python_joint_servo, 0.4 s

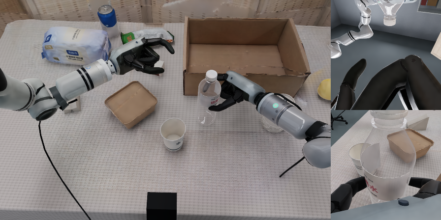R joints 43 -92 7 -65 -87 48 40, 431 -92 113, -22 90 -37, 97 23 -1, 55, tips -1 97 122, -13 139 143, -18 80 87, -32 84 75, -49 86 65. L joints -67 -97 18 -45 79 70 -101, 463 27 228, -30 -89 33, 95 -32 -1, 59, tips 21 86 129, 42 135 145, 31 82 79, 47 86 69, 60 82 58. Camera -11 -21 729, 55 6 -84, 6 -100 -4
right.servo_j([0.746, -1.606, 0.117, -1.143, -1.511, 0.846, 0.692])
right.gripper.move(0.055)
right.move_thumb(-0.001, 0.097, 0.122)
right.move_index(-0.013, 0.139, 0.143)
right.move_middle(-0.018, 0.080, 0.087)
right.move_ring(-0.032, 0.084, 0.075)
right.move_little(-0.049, 0.086, 0.065)
left.servo_j([-1.165, -1.702, 0.306, -0.780, 1.377, 1.213, -1.771])
left.gripper.move(0.059)
left.move_thumb(0.021, 0.086, 0.129)
left.move_index(0.042, 0.135, 0.145)
left.move_middle(0.031, 0.082, 0.079)
left.move_ring(0.047, 0.086, 0.069)
left.move_little(0.060, 0.082, 0.058)

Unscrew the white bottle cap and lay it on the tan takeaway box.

right.servo_j([0.883, -1.533, 0.147, -1.183, -1.525, 0.781, 0.776])
right.gripper.move(0.009)
right.move_thumb(-0.001, 0.096, 0.123)
left.servo_j([-1.220, -1.666, 0.268, -0.845, 1.362, 1.207, -1.784])
left.gripper.move(0.060)
